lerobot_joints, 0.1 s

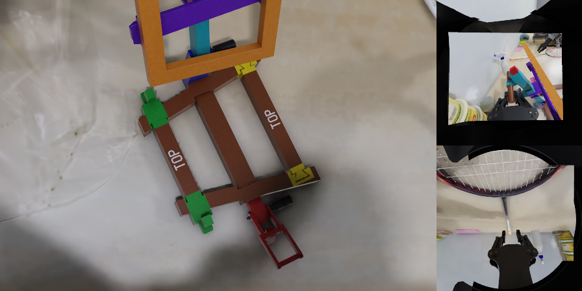R joints 88 66 -119 -66 -95 -17 -24, 557 -446 65, 59 26 -77, -38 93 2, 32. L joints -85 56 88 -72 -66 7 -46, 602 176 278, 47 -80 -38, -88 -44 -15, 17. Camera 178 198 848, 24 -18 -96, 1 -98 18
{"right_j1.pos": 87.6, "right_j2.pos": 65.5, "right_j3.pos": -119.2, "right_j4.pos": -65.9, "right_j5.pos": -94.9, "right_j6.pos": -16.5, "right_j7.pos": -24.0, "right_grip.pos": 44, "left_j1.pos": -85.3, "left_j2.pos": 55.6, "left_j3.pos": 88.4, "left_j4.pos": -72.0, "left_j5.pos": -66.0, "left_j6.pos": 7.3, "left_j7.pos": -46.3, "left_grip.pos": 23}

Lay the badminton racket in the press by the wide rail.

{"right_j1.pos": 86.7, "right_j2.pos": 65.3, "right_j3.pos": -119.6, "right_j4.pos": -64.7, "right_j5.pos": -95.9, "right_j6.pos": -14.1, "right_j7.pos": -25.1, "right_grip.pos": 45, "left_j1.pos": -85.3, "left_j2.pos": 55.6, "left_j3.pos": 88.4, "left_j4.pos": -72.0, "left_j5.pos": -66.0, "left_j6.pos": 7.3, "left_j7.pos": -46.3, "left_grip.pos": 3}
